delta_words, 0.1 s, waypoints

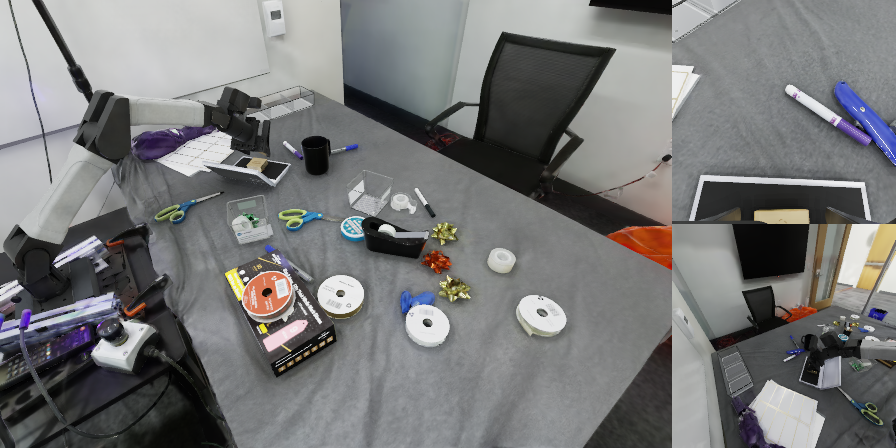R -287 549 962, 25 68 69, 95 -3 -31, 74. Camera 608, -4 67 74, 100 5 0

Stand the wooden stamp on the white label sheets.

R left 10 down 26 near 17 tipnear 4 ccw 1 tipleft 3 close 9
